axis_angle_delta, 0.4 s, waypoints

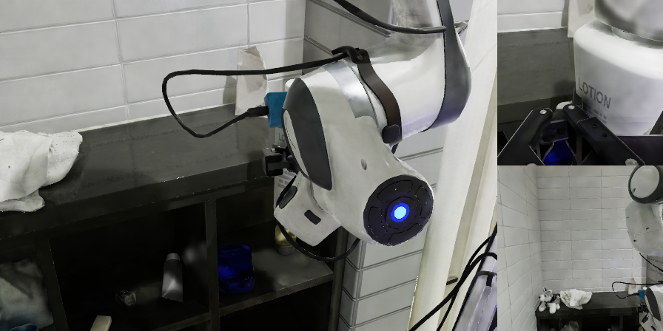R 381 -241 37, 63 -70 -32, -74 -67 1, 66. Camera 71 422 441, 44 -74 -51, -86 -51 0

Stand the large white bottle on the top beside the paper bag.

position: 1.5 0.1 10.5; rotation: 0.59 0.42 0.69 3.5; gripper: 2.5
